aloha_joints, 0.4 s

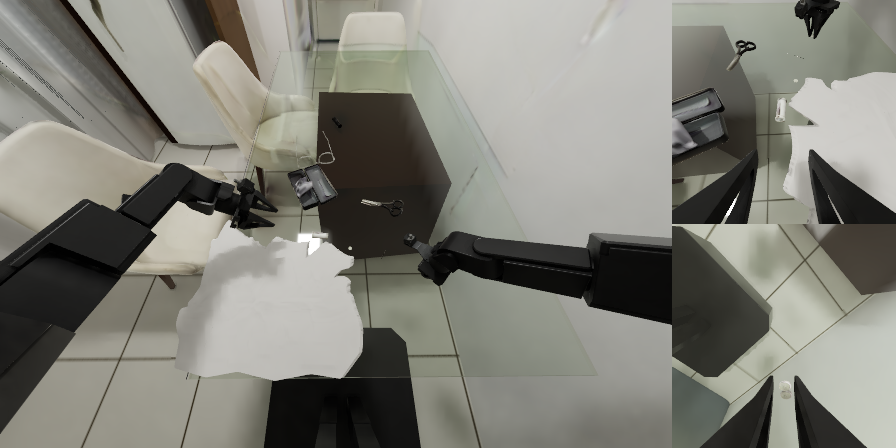R joints -41 48 92 -97 -55 -13 57, 408 -237 12, 1 0 -100, 73 -68 1, 18. L joints 36 -38 -38 63 -2 -79 19, 527 203 122, -3 -84 -54, -100 4 0, 44. Torso joints 20. Base. Camera 220 25 609, 51 0 -86, 1 -100 0
[0.625, -0.656, -0.662, 1.096, -0.036, -1.378, 0.332, 0.44, -0.708, 0.837, 1.607, -1.694, -0.964, -0.227, 1.000, 0.18, 0.020, 0.000, 0.000, 0.000]

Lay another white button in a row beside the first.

[0.625, -0.656, -0.662, 1.096, -0.036, -1.378, 0.332, 0.44, -0.708, 0.837, 1.608, -1.694, -0.963, -0.238, 1.018, 0.05, 0.020, 0.000, 0.000, 0.000]
